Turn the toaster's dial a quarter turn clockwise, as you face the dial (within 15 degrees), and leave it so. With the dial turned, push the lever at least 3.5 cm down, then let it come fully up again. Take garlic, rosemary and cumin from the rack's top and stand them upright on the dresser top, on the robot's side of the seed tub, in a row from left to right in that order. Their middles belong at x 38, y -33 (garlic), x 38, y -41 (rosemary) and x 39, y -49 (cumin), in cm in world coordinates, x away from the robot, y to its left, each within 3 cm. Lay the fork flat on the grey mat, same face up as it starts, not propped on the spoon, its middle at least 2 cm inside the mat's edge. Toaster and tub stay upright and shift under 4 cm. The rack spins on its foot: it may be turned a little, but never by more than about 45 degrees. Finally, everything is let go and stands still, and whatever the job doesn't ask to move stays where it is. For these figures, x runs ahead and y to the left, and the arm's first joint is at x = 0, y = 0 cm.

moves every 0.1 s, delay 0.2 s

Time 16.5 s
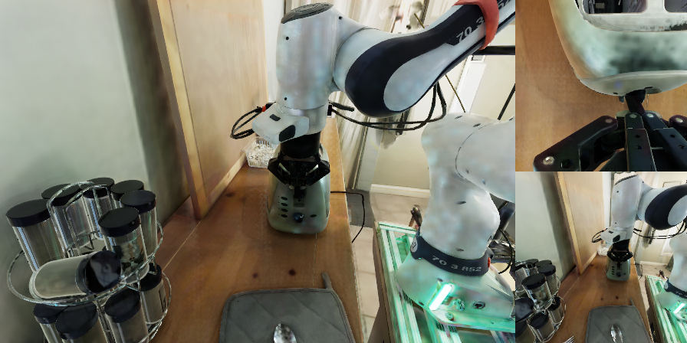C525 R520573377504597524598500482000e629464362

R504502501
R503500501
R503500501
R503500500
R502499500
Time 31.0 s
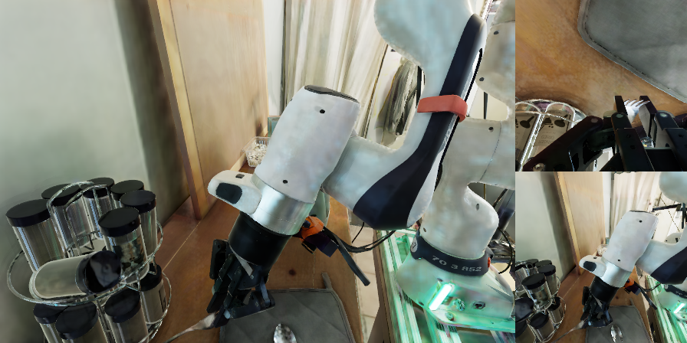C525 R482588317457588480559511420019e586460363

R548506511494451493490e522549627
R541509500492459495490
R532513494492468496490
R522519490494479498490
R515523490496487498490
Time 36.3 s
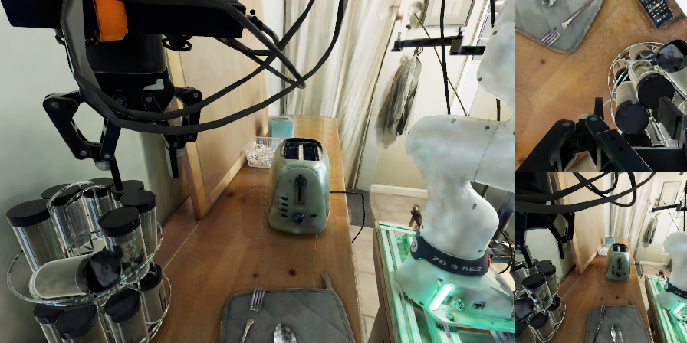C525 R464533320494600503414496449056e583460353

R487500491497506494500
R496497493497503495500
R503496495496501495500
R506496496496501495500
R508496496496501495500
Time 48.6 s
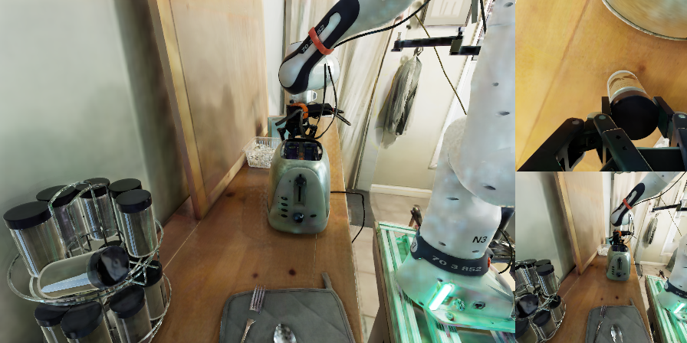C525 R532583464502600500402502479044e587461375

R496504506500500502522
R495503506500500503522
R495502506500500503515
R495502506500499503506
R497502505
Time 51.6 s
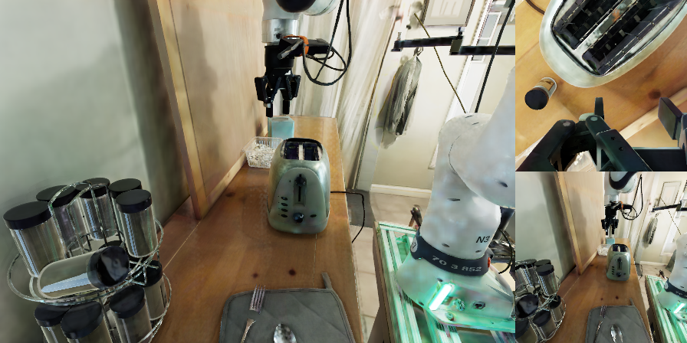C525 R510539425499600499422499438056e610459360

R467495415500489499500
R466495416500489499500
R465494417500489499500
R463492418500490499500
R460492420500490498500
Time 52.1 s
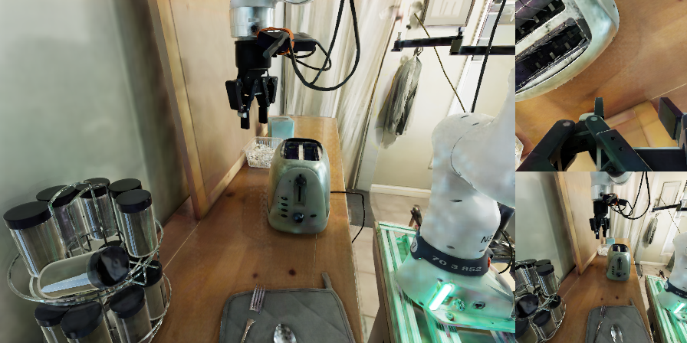C525 R495537393499600500436499423056e610459358

R458492421500490498500
R456493421500490497500
R455493422500490497500
R453494422501490497500
R453496429501492497500
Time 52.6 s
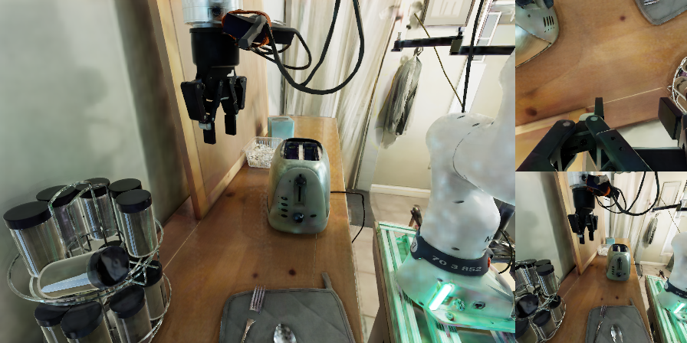C525 R480534361497600500451498413056e601458356

R452498435501495497500
R456500449500499497500
R459502461501502497500
R469502475501503497500
R477501484501503498500
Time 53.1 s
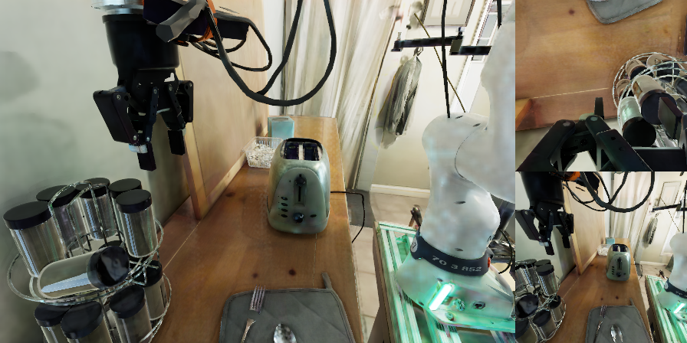C525 R464534335498600499463498407056e584460354

R487498492502504498500
R494496497502504499500
R499495499502504499500
R502496500503504499500
R503497501503504499500
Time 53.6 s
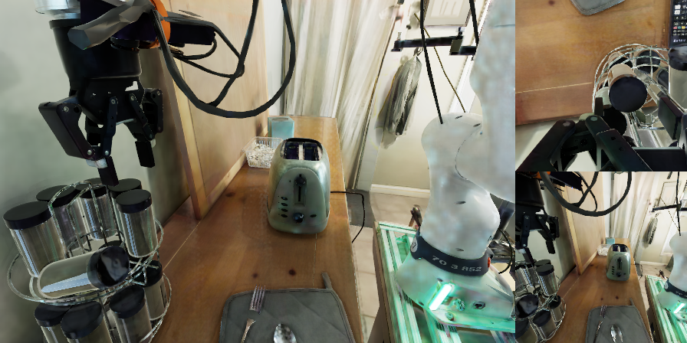C525 R456535329499600498463498407056e574462352

R503497501503503499500
R502498501503502499500
R500499503503502499500
R499500504
R499501503
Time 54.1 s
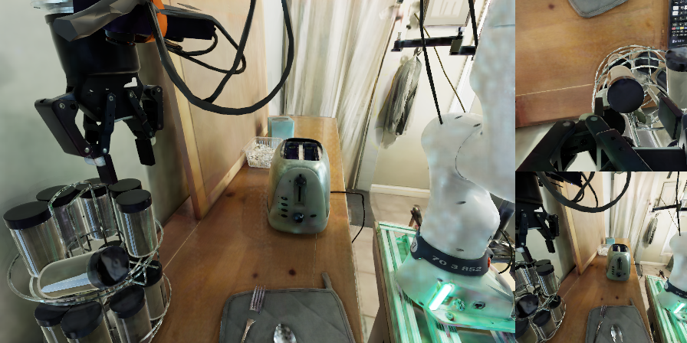C525 R457534328500600499461499408056e574462352

R499501503
hold
hold
hold
hold
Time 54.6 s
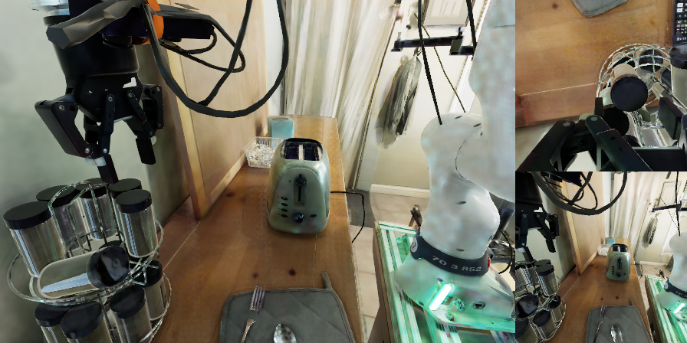C525 R456534329501600501459501409056e573462352

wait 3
R499509499
R497519497
R497527497
R496533497
R497533498
R498530499
R499522500
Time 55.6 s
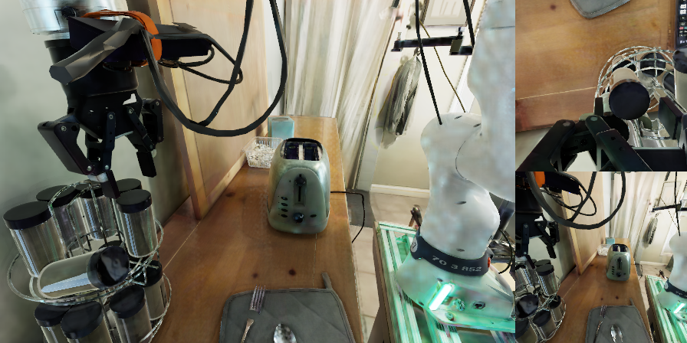C525 R456540328502600501460502408056e572463352

R499515500499500503500
R499509500499500503500
R499506500499500503500
R500505500499500503500
R500505500
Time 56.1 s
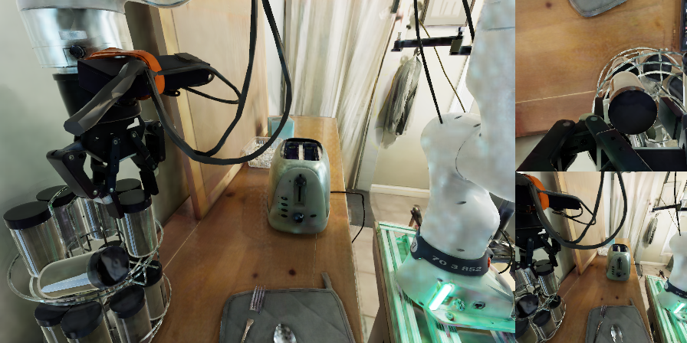C525 R455547328503600501460502408056e570463352

R500504500499500503460
R500504500499500503460
R501503500500500502460
R503501500500500501460
R503501501500500501460
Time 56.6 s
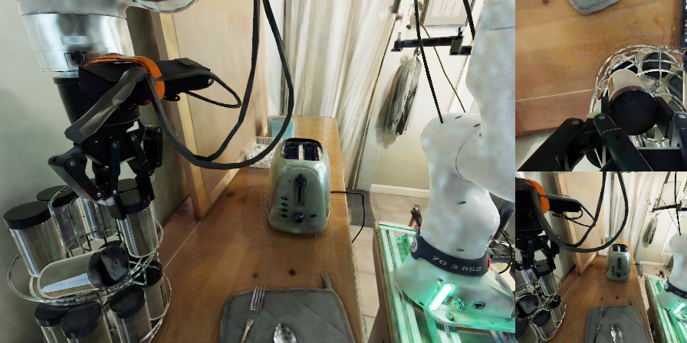C525 R455547328501600500460501408045e571463352

R502501501500500501460
R502501500
R502501500
hold
hold
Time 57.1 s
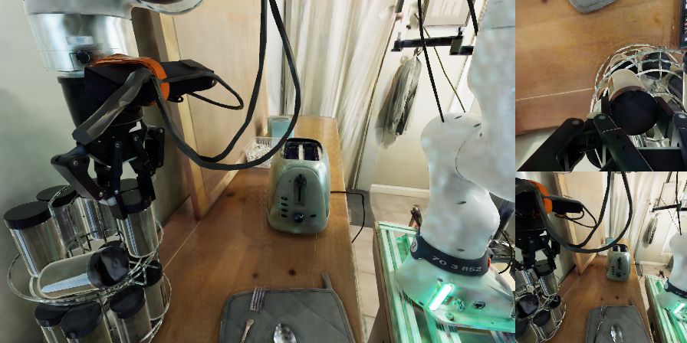C525 R455547328500600500460500408044e572463352

hold
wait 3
R501487500
R501474501
R501454501
R499436500
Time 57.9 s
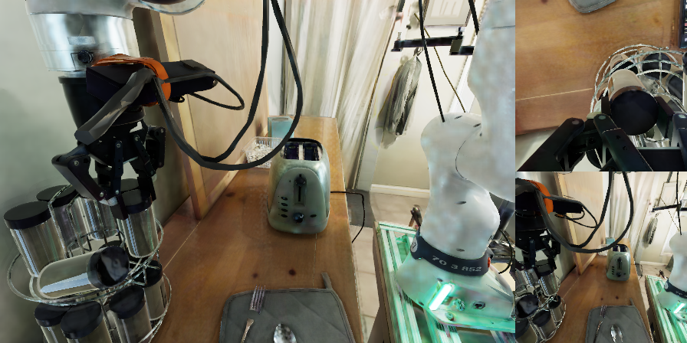C525 R456547328500600500460500408044e573463352

R502424503
R507421505
R527435521499501500490
R545450535499502500490
R553470555499506500490
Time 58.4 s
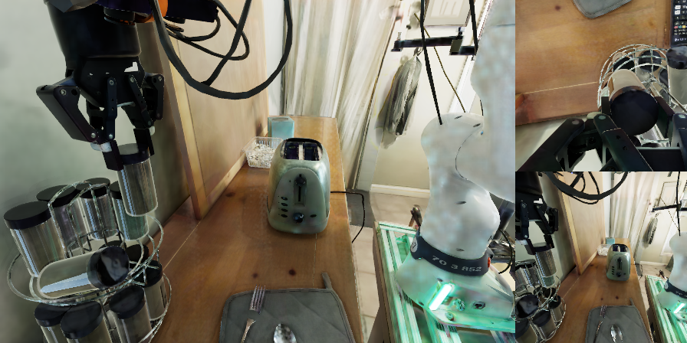C525 R458528330500600501459501409044e577461352

R557485568498509500490
R556496577498512500490
R554502581497514500490
R551504580497515501490
R548504580498515501490
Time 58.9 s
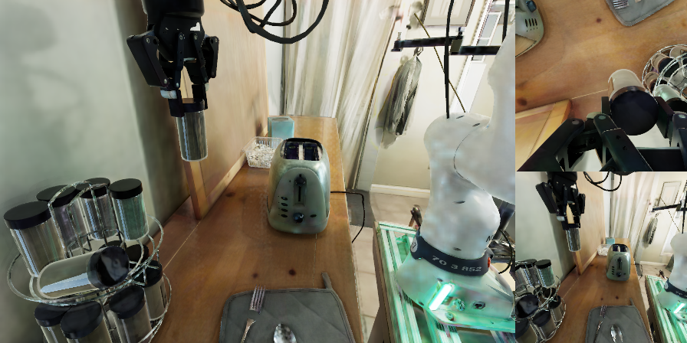C525 R475519352501600503448503415044e593459355

R545503579498514502490
R543502580499514503490
R541502580499514503490
R540502581500514504490
R538502582500514503490
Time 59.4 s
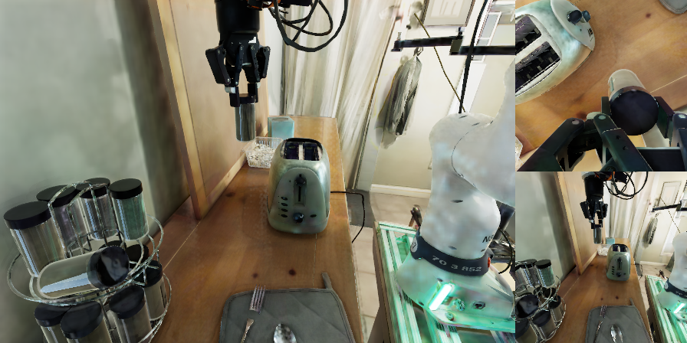C525 R494522384503600500430502429044e607459357

R538502582500514503490
R537501583500515503490
R536501584501515503490
R535503584501514503490
R534504585501514502490
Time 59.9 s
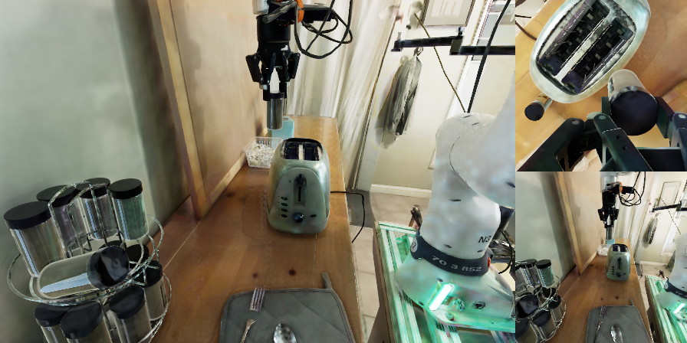C525 R510525415502600499415502447044e613460358

R532509587501513502490
R530512590501512501490
R527517592501511500490
R525520594501510500490
R522527593501509499490
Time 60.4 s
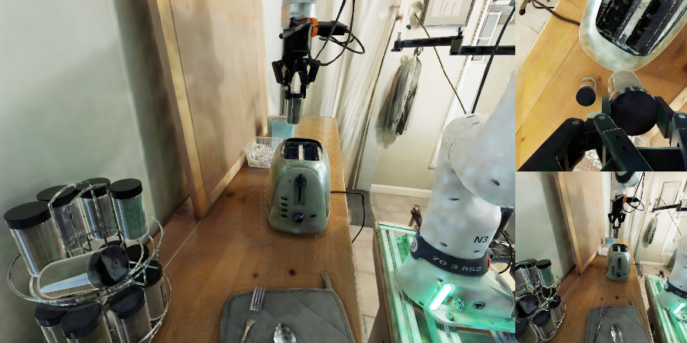C525 R527530445500600499406499465044e611459361

R519533591501508499490
R511549576500506500490
R505562562500504500490
R498573542
R494579527
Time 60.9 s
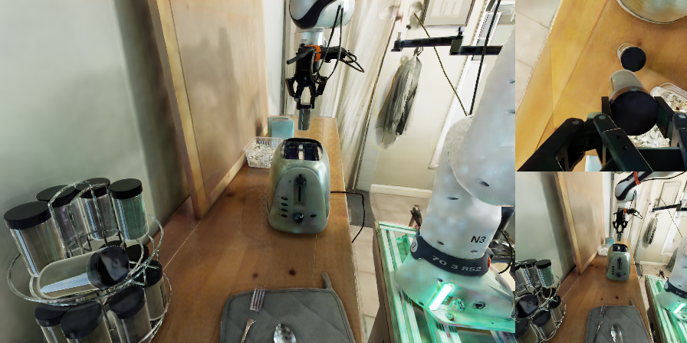C525 R539545473501600499403500478044e598459370

R492573516
R492564511
R493547511502498503490
R493535511502498503490
R493522511502499503490
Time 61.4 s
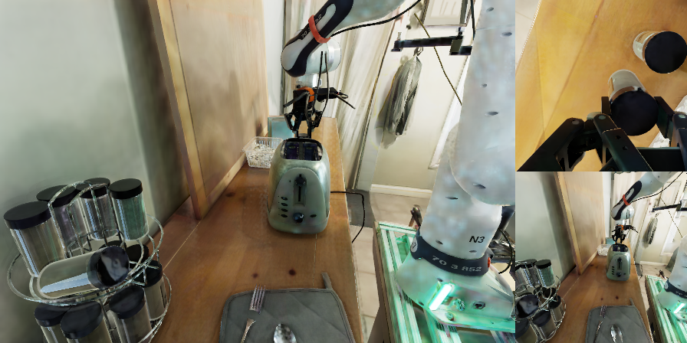C525 R539577479503600498402503479044e584463379

R493515511502499503490
R492507511502499503490
R492502511501498503490
R492499511501498503522
R492499511501498503522
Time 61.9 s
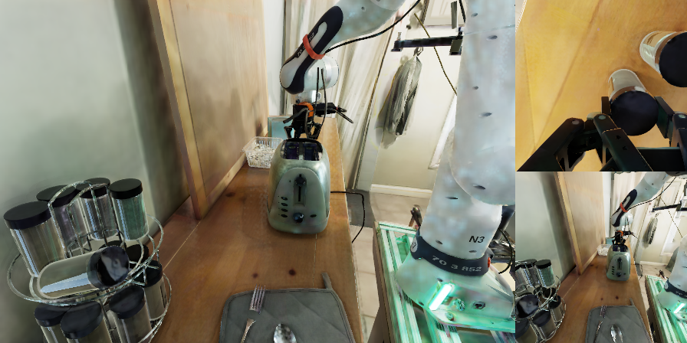C525 R540585479503600499402503479044e580464382

R492499510501499503522
R492499511502499502515
R493498511502499502506
R494497510
R495497508
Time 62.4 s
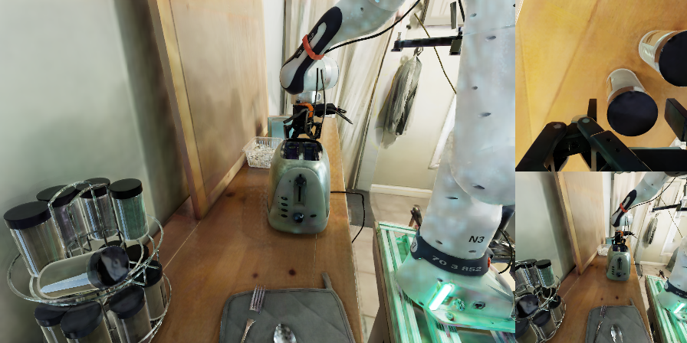C525 R539585479502600499402501479067e580464382

R497497506
R499498504
hold
hold
hold
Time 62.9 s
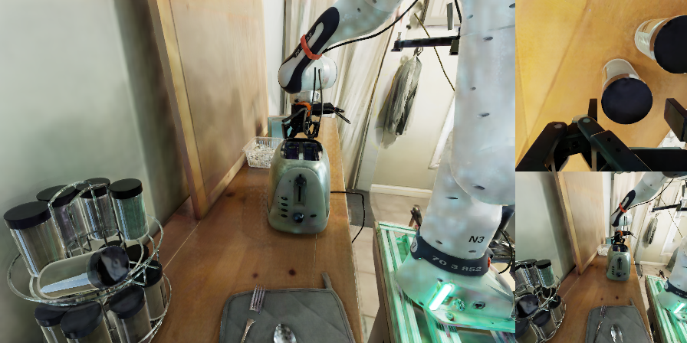C525 R537584481500600500402500478066e579465382

R502500498
R501499498
R501499498
R501499498
R501499498
R501500498
R500500498
R500500498
R500500498
hold
R503499494
R506499490
R507499489
R507499489
R505498491
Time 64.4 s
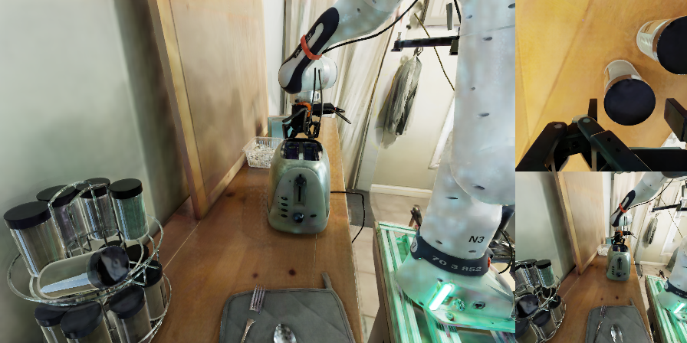C525 R538585481501600499402501478066e579465382

R504498493
R503498495501499500460
R503498495501499500460
R503499497501499500460
R502499498501500500460
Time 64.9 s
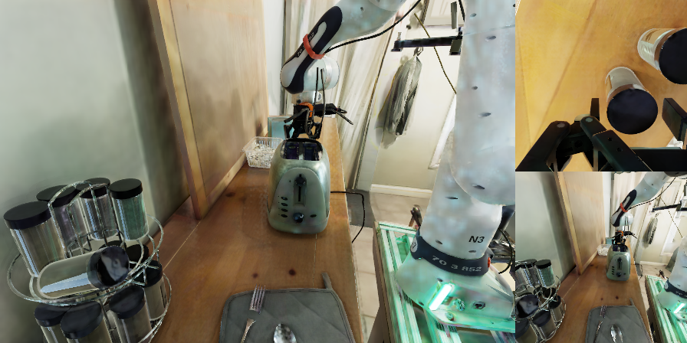C525 R539585479500600499402500478053e580464382

R501499500501500500460
R500500501502500500460
R499500503502500500460
R499500502
hold
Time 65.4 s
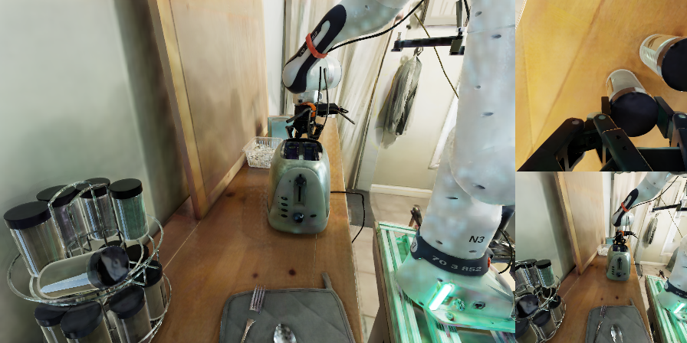C525 R540584478500600500403500477045e582463381

hold
hold
R499497502
R498493504
R495493509
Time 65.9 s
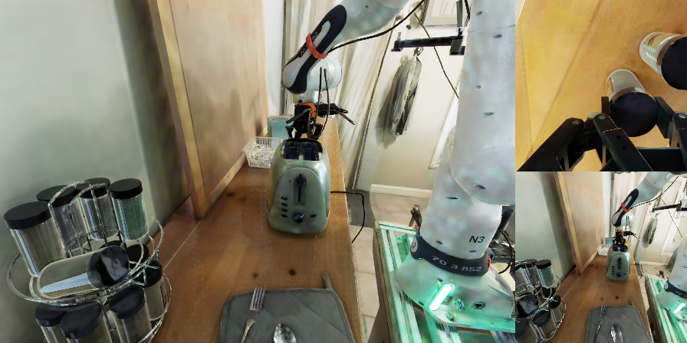C525 R540584478500600500403500477045e582463381

R493494514
R492498516
R492502517
R494506513
R495509510497501499490
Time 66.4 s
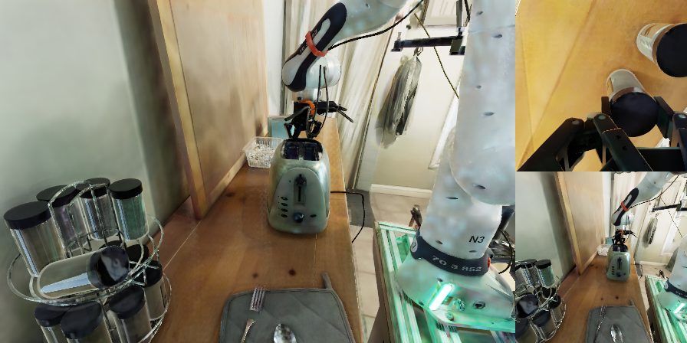C525 R539582481500600503403500477045e582464381

R495509507497501500490
R496508506497501500490
R496506505497501501522
R496504505497500501522
R495503505497500501522
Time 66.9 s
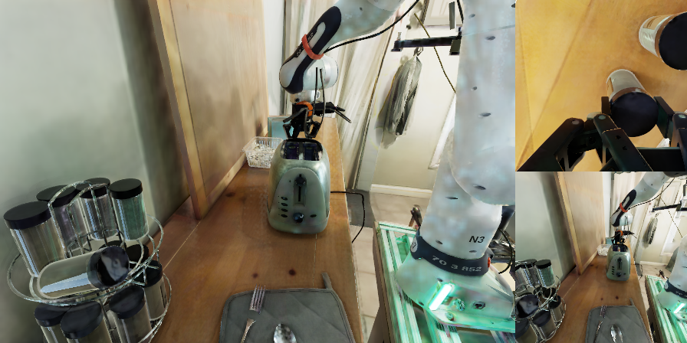C525 R538584482501600502403501478045e579464382

R496503505497500501515
R496504505497500501506
R497504504
R498504503
R498502501
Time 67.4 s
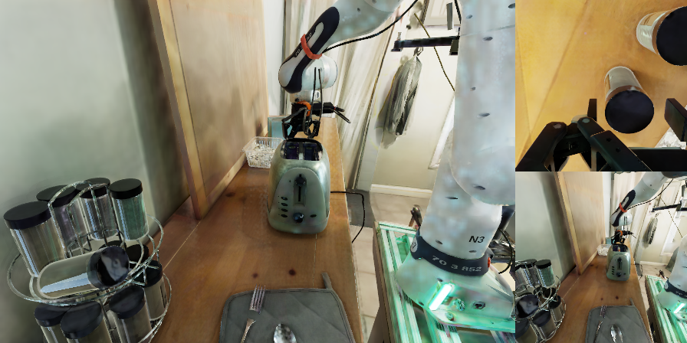C525 R538584483500600502402500479066e579465383

hold
hold
R500498499
R501498499
R501499498
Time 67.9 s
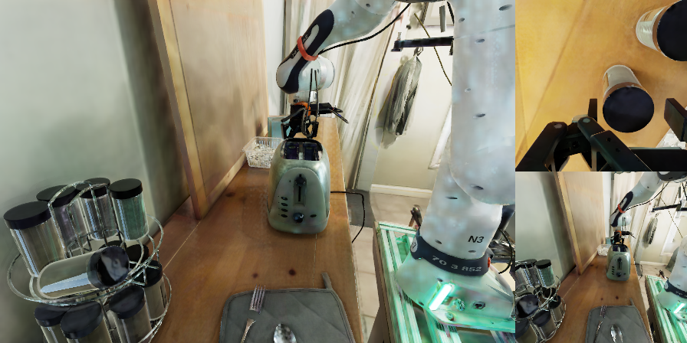C525 R537585484500600500403500478066e577466384

R501499498
R500499498
R500499498
R500499498
R500499498
R500499498
R500499498
R500499498
R501500498
R501501498
R501501498
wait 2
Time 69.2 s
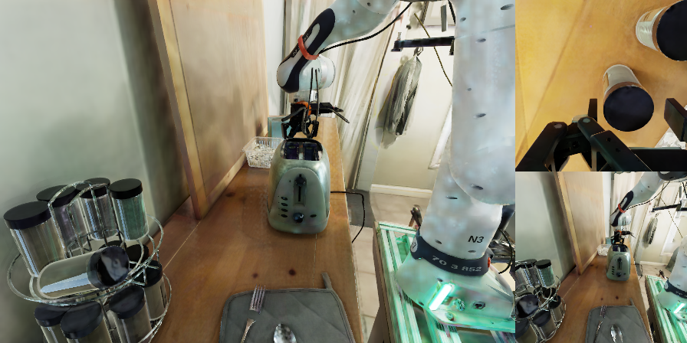C525 R537585484500600500402500478066e577466384

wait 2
R500486501
R500473501
R497450491501495499500
R495431482501490499500
R490422464501481498500
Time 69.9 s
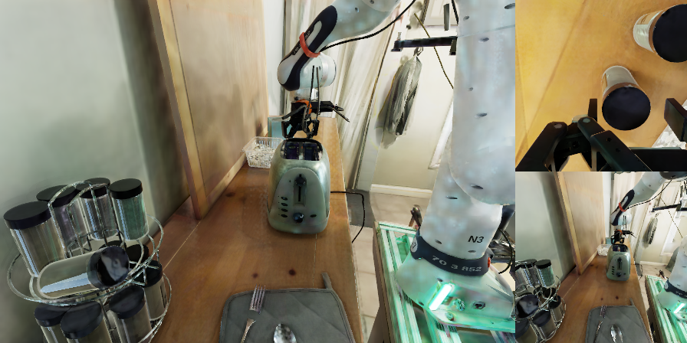C525 R537582483499600499403499477066e580465382

R486421450502474499500
R482428438502468499500
R480437432502466499500
R476450426502466499500
R473460424502466498500
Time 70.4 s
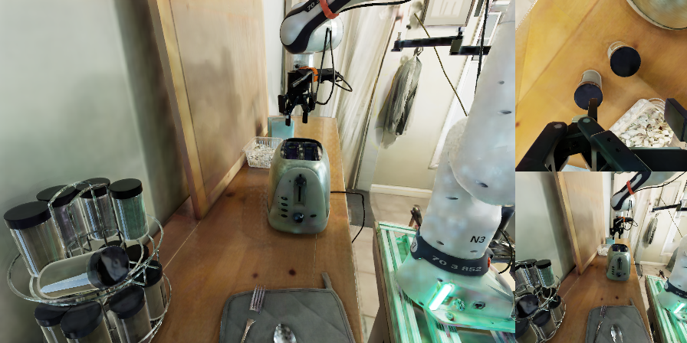C525 R529552466499600499415499448066e596460370

R468472423503468498500
R464481424503469498500
R461489425503471498490
R459494427503472498490
R458496428502473498493
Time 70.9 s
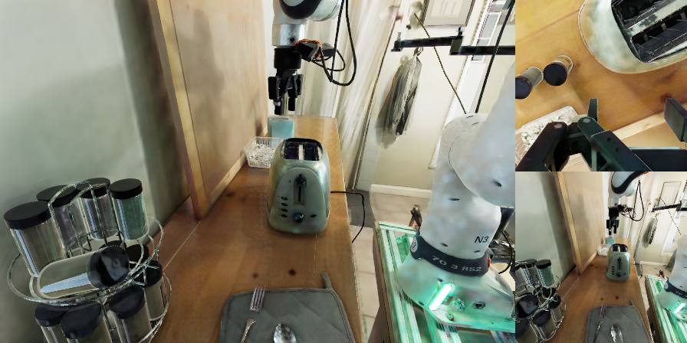C525 R516540438498600500440498420065e609459361

R456496428502474499500
R454496428501474499500
R452495426500474500500
R451495426500474500500
R448494427500474500500
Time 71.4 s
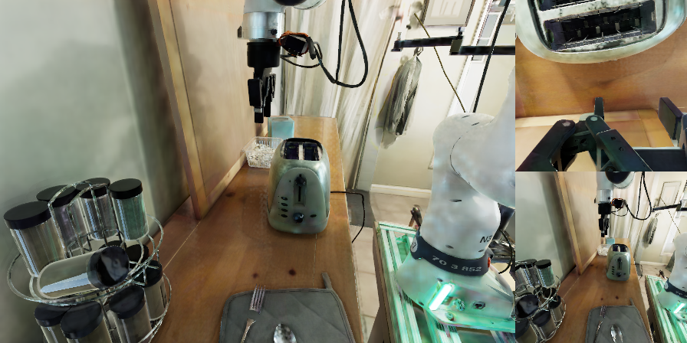C525 R498537405498600502475502403056e610459359

R444493428500474500500
R441493428500474499500
R438494428500474499500
R437495428500474499500
R436496428500475498500
